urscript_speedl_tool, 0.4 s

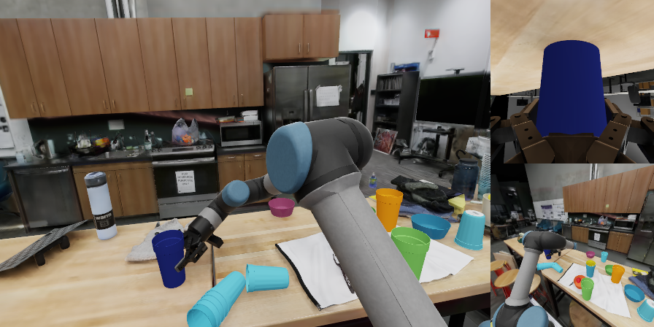R -248 468 638, -61 40 -69, 75 0 -66, 71. Camera 540, -2 27 96, 100 6 0

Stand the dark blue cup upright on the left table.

speedl(in_tool([-0.001, -0.001, -0.001, 0.00, 0.00, 0.01]), a=5)
rq_move(0)
